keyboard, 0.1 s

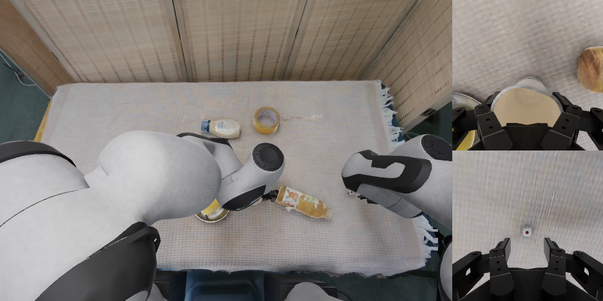R 430 801 208, -1 100 0, 20 1 -98, 45. L 88 829 197, 0 100 -1, 92 0 -39, 66. Camera 879, 0 92 39, 100 0 0

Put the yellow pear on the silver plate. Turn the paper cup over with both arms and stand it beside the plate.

R> f9 L> z19
